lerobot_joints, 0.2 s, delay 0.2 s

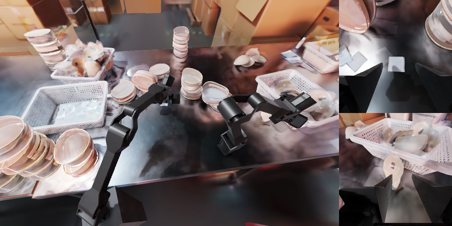R joints -99 62 30 -8 -21 -18, 14 -629 120, 24 -77 -59, -95 -32 2, 44. L joints -52 145 128 -40 -13 -21, 405 -153 43, 50 -28 -82, -47 -88 2, 73. Camera -135 72 667, 55 -26 -79, -43 -90 0
{"right_j1.pos": -98.9, "right_j2.pos": 62.1, "right_j3.pos": 30.5, "right_j4.pos": -7.9, "right_j5.pos": -21.1, "right_j6.pos": -17.8, "right_grip.pos": 51, "left_j1.pos": -52.3, "left_j2.pos": 145.0, "left_j3.pos": 128.0, "left_j4.pos": -40.4, "left_j5.pos": -13.0, "left_j6.pos": -20.7, "left_grip.pos": 85}

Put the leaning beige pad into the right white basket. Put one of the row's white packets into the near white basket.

{"right_j1.pos": -94.8, "right_j2.pos": 71.3, "right_j3.pos": 30.6, "right_j4.pos": 2.9, "right_j5.pos": -17.6, "right_j6.pos": -13.5, "right_grip.pos": 51, "left_j1.pos": -51.8, "left_j2.pos": 147.9, "left_j3.pos": 130.5, "left_j4.pos": -40.3, "left_j5.pos": -12.6, "left_j6.pos": -19.1, "left_grip.pos": 85}
